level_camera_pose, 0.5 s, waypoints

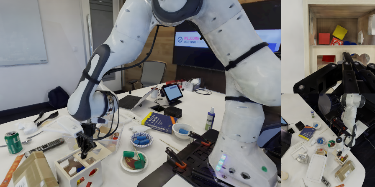R -238 490 543, -15 98 -17, -76 -1 64, 0. Camera 635, 1 33 94, 100 -3 0
R440623386485598483424499564000

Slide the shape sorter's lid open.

R447624390487598485423500564000
